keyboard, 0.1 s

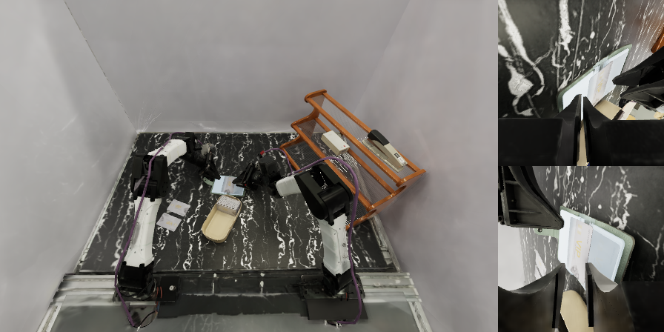R -43 775 518, -71 49 51, 58 81 4, 23. L -136 793 562, 77 64 -1, 64 -77 0, 0. Camera 812, 1 79 62, 100 -1 0

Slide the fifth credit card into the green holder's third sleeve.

R> r2 i1 q2 l1 z3
